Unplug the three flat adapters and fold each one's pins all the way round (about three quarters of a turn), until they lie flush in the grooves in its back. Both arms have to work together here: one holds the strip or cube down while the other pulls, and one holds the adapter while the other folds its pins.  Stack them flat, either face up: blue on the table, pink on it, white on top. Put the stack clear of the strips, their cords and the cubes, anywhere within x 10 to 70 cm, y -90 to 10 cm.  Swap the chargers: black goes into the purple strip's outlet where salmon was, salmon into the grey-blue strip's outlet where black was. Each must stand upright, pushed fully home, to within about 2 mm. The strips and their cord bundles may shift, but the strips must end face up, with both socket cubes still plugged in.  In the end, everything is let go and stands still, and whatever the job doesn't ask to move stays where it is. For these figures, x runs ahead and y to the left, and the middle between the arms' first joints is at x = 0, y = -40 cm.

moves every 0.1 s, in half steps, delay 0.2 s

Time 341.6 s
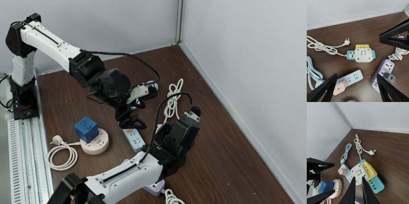C547 R519678394502548587579553469016 L495682405570571506509499400087

R485530521510450527485 L533526480506492504500
R475542518508452530485 L520532499508496504500
R473542522510452529493 L518526505508496502500
R469538512508460526500 L514512503506498500500
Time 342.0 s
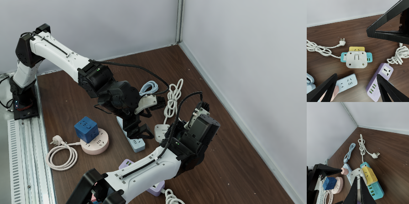C547 R524677398487545589580558483004 L501687400568573508512499401087

R464538502505470524500 L514498503
R460534496503476520500 L512488503
R462530500505480518500 L512482503502498496500
R464536502505482518500 L510482503
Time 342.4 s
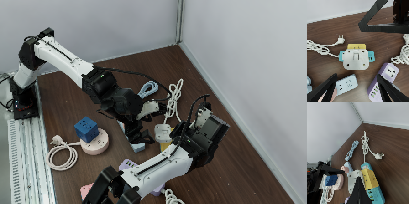C547 R524681401476542587578562492000 L501691400566574509512501401087

R464542502503482518500 L510484505
R466548502503482518500 L506490506
R466554502503482518500 L500500508
R468550500503484518500 L496506506506500502500
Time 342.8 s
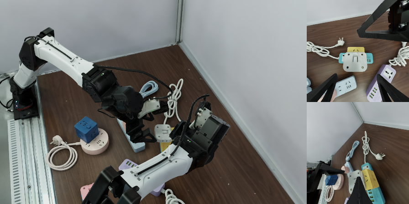C547 R524681401476542587579561493000 L503689399568573508513500401087

R466544500503484518500 L494508504
R466540498503484518500 L496504502
R466536498503484518500 L496504500
R464538498503484518500 L496504500
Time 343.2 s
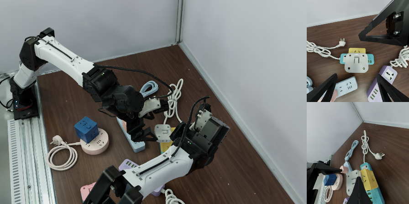C547 R524683401476542587579561493000 L503689400568573510514501401087

R464538498503484518500
R466534498501484518500
R472520500503486514500
R478500501505490510500
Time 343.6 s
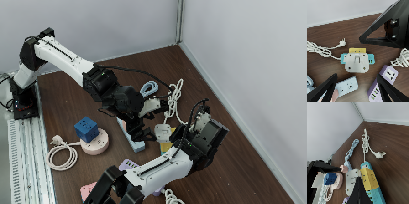C547 R523687401473541587577563494000 L503689400568573511513502401087

R482486501504492506500
R488484501504494502500
R494488500
R496490500
